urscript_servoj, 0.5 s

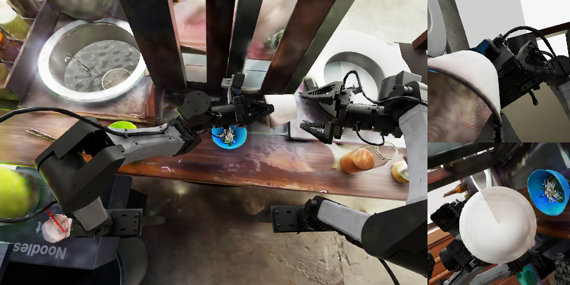R joints -23 77 65 -78 -64 20, 256 -250 245, 36 82 -44, -47 -25 -85, 94. L joints -51 112 60 59 33 -78, 263 -159 246, 11 -99 11, -27 7 96, 3. Camera 7 -2 730, 33 -3 -94, -2 -100 2
servoj([-0.4008, 1.3399, 1.1386, -1.3627, -1.1101, 0.3441]) # right
rq_move(0) # right
servoj([-0.8853, 1.9464, 1.0410, 1.0293, 0.5683, -1.3629]) # left
rq_move(247) # left

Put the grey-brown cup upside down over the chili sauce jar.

servoj([-0.4007, 1.3444, 1.1390, -1.3797, -1.1055, 0.3285]) # right
servoj([-0.8862, 1.9464, 1.0410, 1.0298, 0.5693, -1.3629]) # left
rq_move(255) # left
